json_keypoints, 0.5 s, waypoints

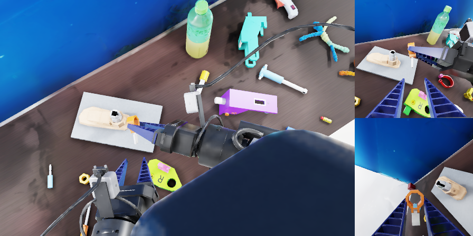R 361 -21 154, 79 60 -12, 22 -45 -86, 31. L 286 20 161, 72 -53 -45, -48 -84 24, 40. Camera 136 6 878, 25 -15 -96, -52 -85 0
{"right": {"points": [265.2, -92.4, 168.1, 355.0, -9.3, 176.2, 366.0, -32.3, 132.3]}, "left": {"points": [199.7, 84.4, 214.4, 271.6, -5.0, 168.1, 300.2, 45.6, 153.6]}}

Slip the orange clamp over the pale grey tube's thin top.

{"right": {"points": [337.4, -85.4, 214.9, 403.6, 3.0, 167.0, 411.8, -11.5, 155.9]}, "left": {"points": [198.9, 85.7, 212.6, 267.9, -8.0, 166.8, 301.2, 51.2, 149.7]}}
